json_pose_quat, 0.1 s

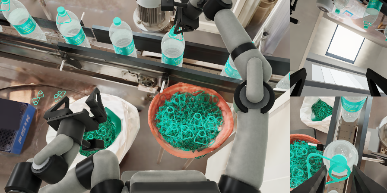R 568 -71 365, 4 43 -90, 100 -9 0, 38. L 235 212 536, 94 -7 -34, -6 93 -37, 89. Camera -20 50 1138, 38 0 -92, -3 -100 -2
{"right": {"position": [0.568, -0.071, 0.365], "rotation": [0.147, -0.719, -0.660, -0.162], "gripper": 0.038}, "left": {"position": [0.235, 0.212, 0.536], "rotation": [0.558, -0.134, 0.807, -0.139], "gripper": 0.089}}

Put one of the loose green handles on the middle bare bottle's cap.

{"right": {"position": [0.568, -0.067, 0.353], "rotation": [0.148, -0.722, -0.656, -0.161], "gripper": 0.018}}
